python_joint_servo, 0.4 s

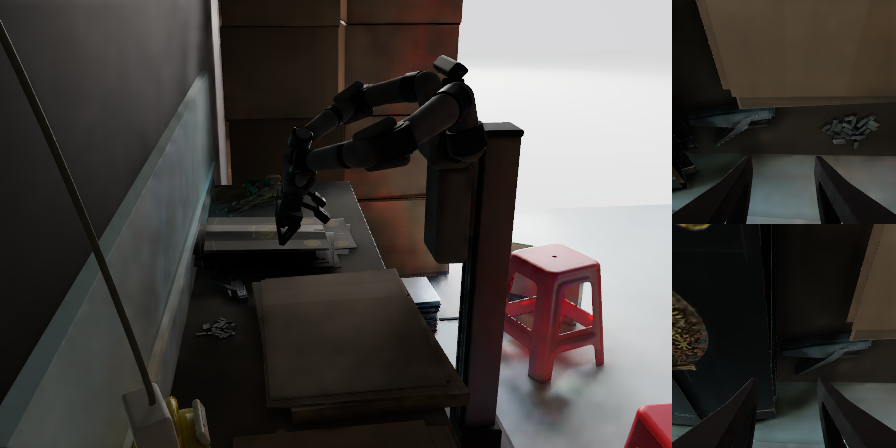R joints -66 47 -71 -102 -50 -36 -57, 447 -107 184, 26 1 -96, -3 100 0, 38. L joints -72 39 -76 -99 -43 -29 -59, 452 61 197, 26 -1 -97, -1 100 -1, 39. Camera 485 1799 872, -10 -93 -34, -99 10 0
right.servo_j([-1.160, 0.827, -1.247, -1.786, -0.875, -0.622, -0.993])
right.gripper.move(0.038)
left.servo_j([-1.259, 0.684, -1.335, -1.722, -0.759, -0.499, -1.032])
left.gripper.move(0.039)

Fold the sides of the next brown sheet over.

right.servo_j([-1.105, 0.697, -1.280, -1.778, -0.900, -0.514, -1.047])
right.gripper.move(0.040)
left.servo_j([-1.252, 0.833, -1.370, -1.740, -0.843, -0.552, -0.912])
left.gripper.move(0.040)
